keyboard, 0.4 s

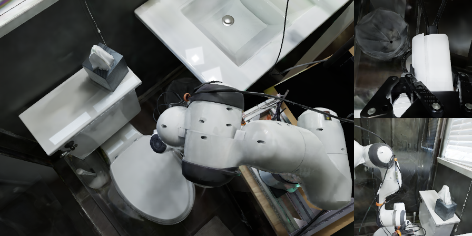R 49 1204 293, 33 88 34, 72 0 -69, 58. Camera 1040, 0 96 28, 100 0 0

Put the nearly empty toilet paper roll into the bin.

> a36 r16 s38 k4 j4 x40
